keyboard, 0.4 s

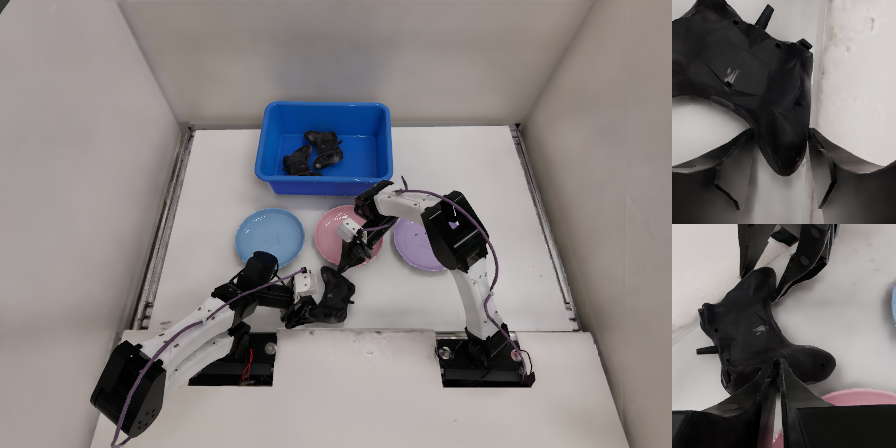R 4 890 364, -70 22 -67, -69 1 72, 2. L -68 929 268, 88 48 -1, 10 -21 -97, 46. Camera 967, -1 87 49, 100 1 0

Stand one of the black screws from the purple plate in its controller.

R> f6 x2 L> x3
